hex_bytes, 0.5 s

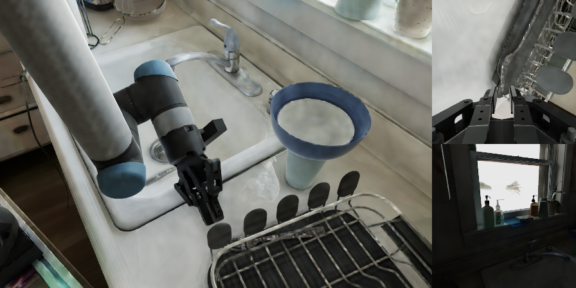R -9 492 294, 39 45 -80, 54 -82 -19, 18. Camera 557, 0 73 68, 100 0 0

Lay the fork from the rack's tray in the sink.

81080A9B88117CD814C95
